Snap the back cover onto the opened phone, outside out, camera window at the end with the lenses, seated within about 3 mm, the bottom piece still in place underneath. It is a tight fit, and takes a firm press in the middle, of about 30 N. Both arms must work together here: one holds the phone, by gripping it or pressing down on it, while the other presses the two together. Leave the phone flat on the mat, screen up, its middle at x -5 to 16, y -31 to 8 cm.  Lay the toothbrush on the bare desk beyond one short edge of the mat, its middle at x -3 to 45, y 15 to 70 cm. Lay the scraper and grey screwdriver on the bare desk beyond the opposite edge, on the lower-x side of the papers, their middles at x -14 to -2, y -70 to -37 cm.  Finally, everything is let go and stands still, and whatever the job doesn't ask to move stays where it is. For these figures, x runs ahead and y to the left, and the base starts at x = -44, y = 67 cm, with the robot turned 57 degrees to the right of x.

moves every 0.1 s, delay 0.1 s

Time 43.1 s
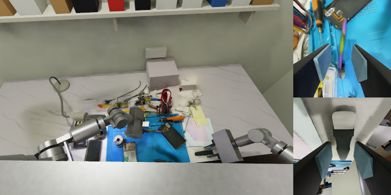C555 R583707296450586496509500400040e635621242 L499699328550586508492513401035e418623279 E500556

R506490501 L511515502
R508481501 L508512501500500500495
R508473501 L505508500499500500495
R507478502 L503505501499500500486e504493508
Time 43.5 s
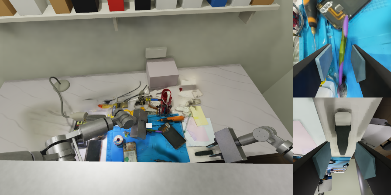C555 R585701296450586495510500400042e638619242 L503705329550586507491513401032e425620281 E500556

R504485501 L502503501500500500487
R501493500 L500502501501501500484
L500502500500500500488
L500501500500500500493
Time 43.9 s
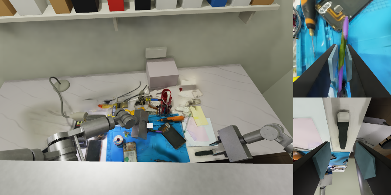C555 R586696296450586496510501400042e641617241 L505706329551586507491513401011e426618283 E500556

hold
hold
hold
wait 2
L500496500
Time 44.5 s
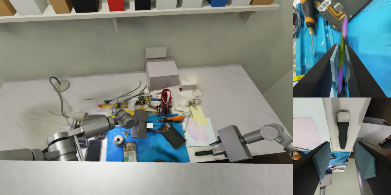C555 R586696296450586496510501400042e641617241 L504706329551586507491513401010e426618283 E500556

L499491500
L494481497
L488473493
L479479479498502500491
